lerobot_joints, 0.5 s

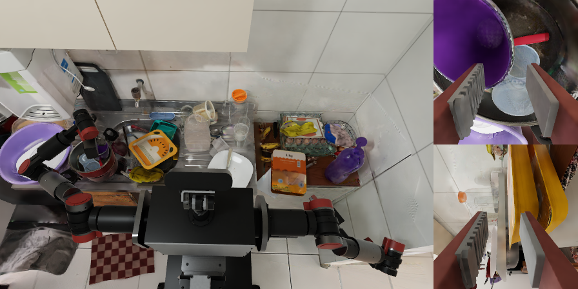R joints 83 -31 -143 -49 35 -81 114, 212 -526 87, 85 52 -1, -1 1 -100, 24. L joints -139 -37 134 -125 -67 124 16, 344 518 310, 1 26 -97, -95 -31 -9, 31. Camera -166 -41 1321, 48 0 -88, 2 -100 1
{"right_j1.pos": 82.9, "right_j2.pos": -30.7, "right_j3.pos": -143.2, "right_j4.pos": -48.8, "right_j5.pos": 35.3, "right_j6.pos": -80.6, "right_j7.pos": 114.2, "right_grip.pos": 34, "left_j1.pos": -138.7, "left_j2.pos": -36.8, "left_j3.pos": 133.9, "left_j4.pos": -125.5, "left_j5.pos": -66.7, "left_j6.pos": 124.2, "left_j7.pos": 15.6, "left_grip.pos": 45}

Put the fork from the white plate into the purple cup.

{"right_j1.pos": 82.9, "right_j2.pos": -30.7, "right_j3.pos": -143.2, "right_j4.pos": -48.8, "right_j5.pos": 35.3, "right_j6.pos": -80.6, "right_j7.pos": 114.2, "right_grip.pos": 33, "left_j1.pos": -140.8, "left_j2.pos": -37.5, "left_j3.pos": 133.7, "left_j4.pos": -124.7, "left_j5.pos": -68.2, "left_j6.pos": 125.5, "left_j7.pos": 15.5, "left_grip.pos": 51}
